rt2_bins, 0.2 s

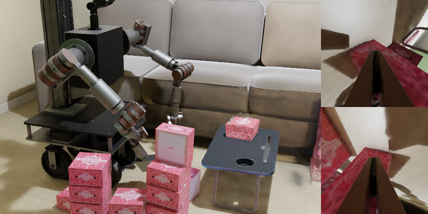R 314 -18 72, 43 33 -84, -90 27 -36, 0. L 368 161 74, 44 -59 -68, 72 -22 66, 0. Camera 944 -1739 1142, -32 88 -34, 94 34 0

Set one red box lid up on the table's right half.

0 128 130 128 128 125 128 255 127 127 127 128 128 128 255
